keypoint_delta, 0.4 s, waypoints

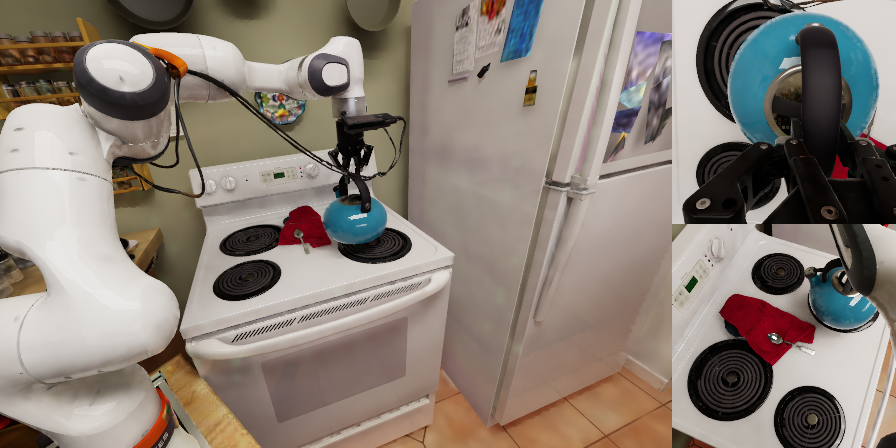R 30 226 789, -1 100 1, -91 0 -42, 31. Camera 462, -4 43 90, 100 9 0

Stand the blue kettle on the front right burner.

R556508513475501483530501509
